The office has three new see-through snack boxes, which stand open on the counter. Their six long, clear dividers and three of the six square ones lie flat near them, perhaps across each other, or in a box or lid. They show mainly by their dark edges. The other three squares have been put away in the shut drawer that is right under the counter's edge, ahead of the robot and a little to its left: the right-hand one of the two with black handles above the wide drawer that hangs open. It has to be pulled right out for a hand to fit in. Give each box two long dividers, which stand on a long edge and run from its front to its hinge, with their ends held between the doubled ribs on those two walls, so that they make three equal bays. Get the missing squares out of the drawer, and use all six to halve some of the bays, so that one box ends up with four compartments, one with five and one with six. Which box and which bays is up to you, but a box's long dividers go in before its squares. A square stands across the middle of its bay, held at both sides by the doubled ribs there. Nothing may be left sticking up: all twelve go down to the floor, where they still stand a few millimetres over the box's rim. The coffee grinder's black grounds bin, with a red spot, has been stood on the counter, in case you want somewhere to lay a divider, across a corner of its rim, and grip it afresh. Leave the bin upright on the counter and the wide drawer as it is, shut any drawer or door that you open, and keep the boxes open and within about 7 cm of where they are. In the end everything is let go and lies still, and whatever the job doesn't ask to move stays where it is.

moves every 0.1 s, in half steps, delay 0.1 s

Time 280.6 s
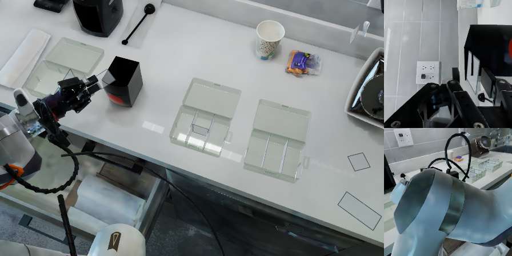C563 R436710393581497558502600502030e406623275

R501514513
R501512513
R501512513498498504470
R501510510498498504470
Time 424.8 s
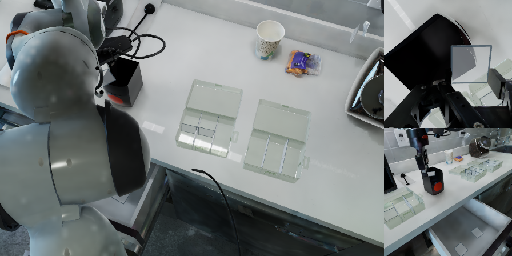C563 R436712399501600500417501445047e460604289

hold
hold
hold
hold
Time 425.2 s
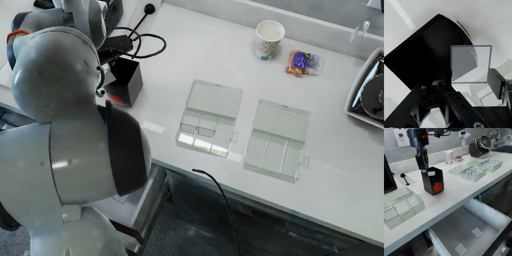C563 R436712399501600500417501444047e460604289

hold
R500498500500500500516
R500498497500500500516
R500500497500500500516
R500500497500500500510
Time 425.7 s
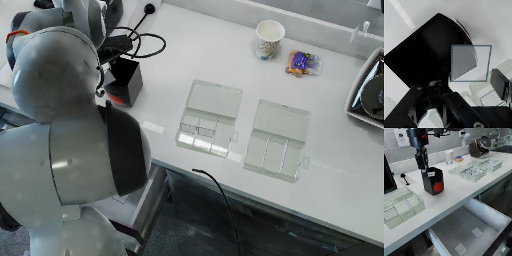C563 R436712399501600500417501444062e460604289

hold
hold
hold
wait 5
R498478494505500493467
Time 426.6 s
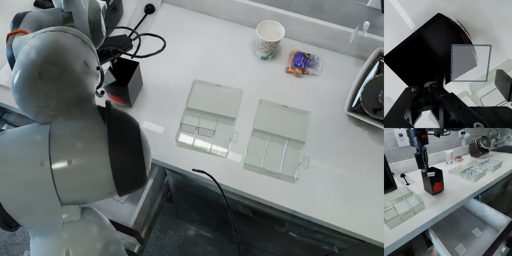C563 R436712399501600501417501444064e460603288

R495454491510500484467
R487456482525502462470
R478468469538504446479
R467484460547504435488
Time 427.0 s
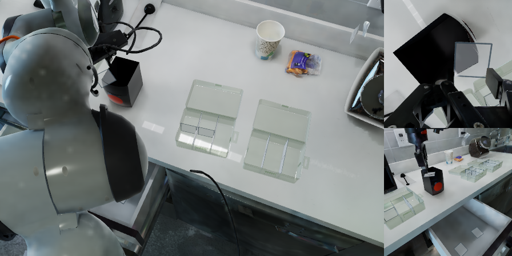C563 R436707399517598510419519444033e458602284

R465496454551504431500
R469498458554502431500
R476498463555504433500
R488500471554504431500
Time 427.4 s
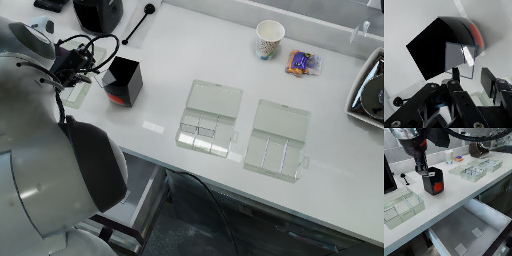C563 R431707393551579534436561453030e453600279

R493502483554506431500
R495514497554504431500
R492526509555504433500
R492534515554504434500
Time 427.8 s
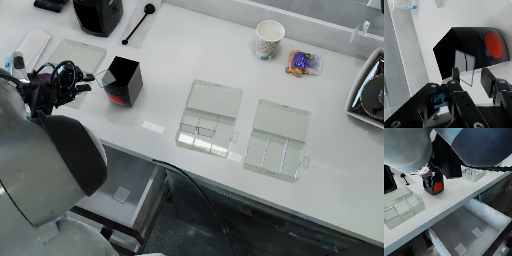C563 R432706389574544551465590473030e446604283

R490538519554504434500
R487534522545504448500
R484528524538504459500
R486518526526504475500
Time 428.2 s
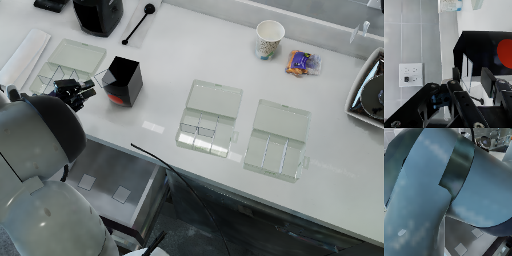C563 R432711388581509557494600493030e437612295

R486506523518504487500
R489498521512504495500
R490492516509504498500
R491492514509502498500
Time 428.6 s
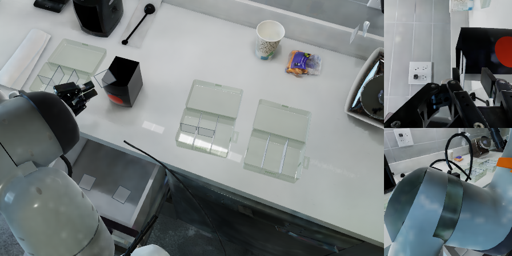C563 R432712390582502557499600498030e433617299

R491494511509502498500
R491498508506502498500
R492504507
R495506504
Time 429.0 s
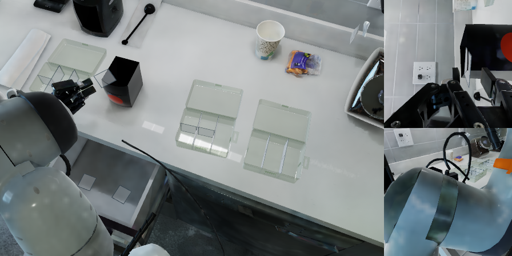C563 R431711391583500556500600500030e432618300

R500504503
hold
hold
hold
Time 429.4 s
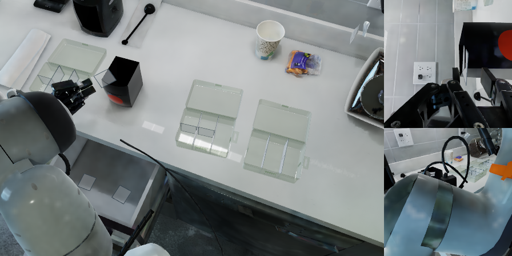C563 R431711391583499556500600501030e431620301

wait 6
R511498504
R519498510
R529498515
R536500519
R533502516
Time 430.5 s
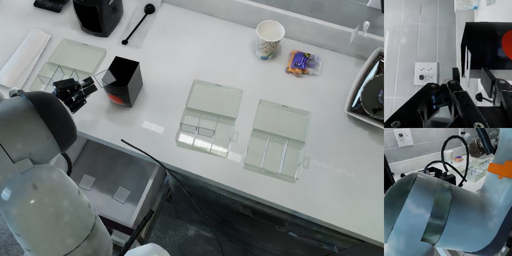C563 R433711393583498555501600502030e431620301

R527504513
R518506508495496504500
R510508505495496504500
R507508502495496504500
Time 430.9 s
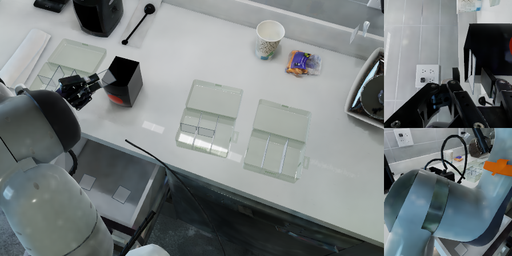C563 R436710395583497555502600503030e432620302

R506508500495496504500
R506508500495496504470
R506508500495496504470
R507504499497498503474
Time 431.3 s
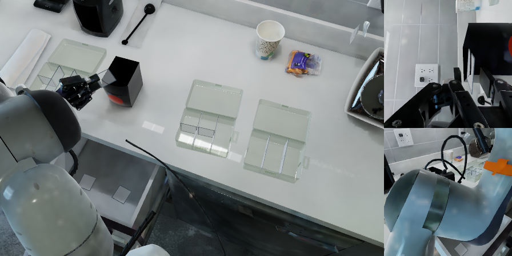C563 R436711395583498556501600502018e433619302

R506500500497498503483
R503500500498498501492
hold
hold
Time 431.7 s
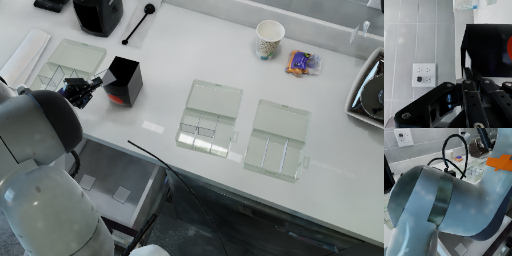C563 R437711395582500557500600501001e434618301

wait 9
R486482493
R476462484
R483438478498512507499
R496416469496524514499
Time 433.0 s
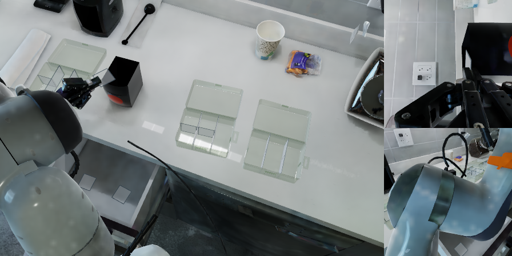C563 R435709394582500557499600501001e435616299

R547430456493556535499
R587452448494582553499
R630476442511594565499
R654492445528596566499
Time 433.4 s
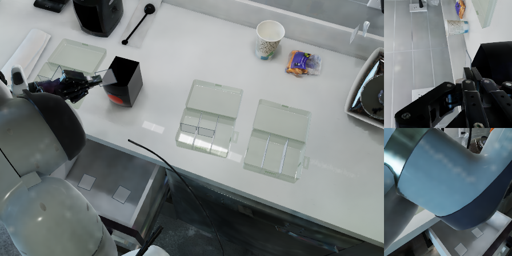C563 R444700387594520529478598503001e440611295

R665504443544594565499
R666512437553594563499
R660510431558594561499
R658508425560592559499
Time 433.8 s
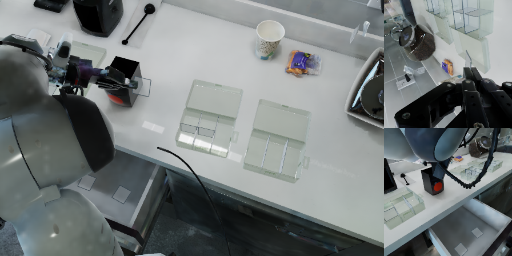C563 R475701380585551489459579545001e453605289

R654506421561592558499
R651506418561592558499
R649506418561594558499
R647506419561594558499
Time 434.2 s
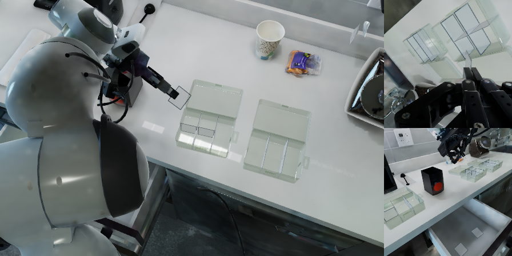C563 R498702372561575475467553578001e462600279

R643510423562594555499
R641512427563594554499
R616522438559586536499
R594530449553578520499
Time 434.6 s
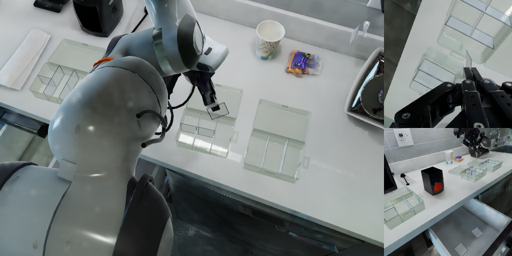C563 R525702362528594482499519598001e469597267

R549542465539560511499
R513550478529546509499
R484550490519530510499
R469548498512520511499
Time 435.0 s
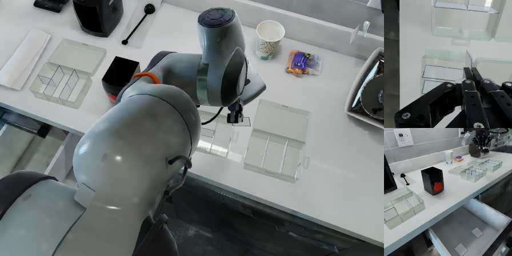C563 R533708359522597493522502598001e471596262

R467538499506514510499
R470530499504510510499
R474526501502508509499
R476524503502508509499
